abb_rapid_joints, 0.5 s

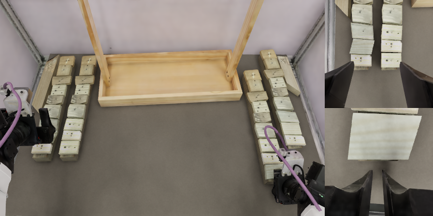R joints -31 49 19 -32 -17 -31, 165 -363 31, 51 4 -86, 8 -100 0, 17. L joints 22 63 53 -31 16 14, 304 387 197, 76 1 -65, 2 -100 0, 79. Camera -20 6 875, 51 1 -86, 1 -100 -1
T_ROB_R: MoveAbsJ [-30.9,48.9,18.8,-32.4,-17.5,-31.3], vmax, fine, tool0;
T_ROB_R: g_MoveTo 16.6;
T_ROB_L: MoveAbsJ [22.2,63.0,53.1,-31.1,16.3,13.5], vmax, fine, tool0;
T_ROB_L: g_MoveTo 79.4;

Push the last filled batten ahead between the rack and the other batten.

T_ROB_R: MoveAbsJ [-27.9,51.7,21.0,-29.3,-16.0,-28.4], vmax, fine, tool0;
T_ROB_R: g_MoveTo 16.0;
T_ROB_L: g_MoveTo 80.0;
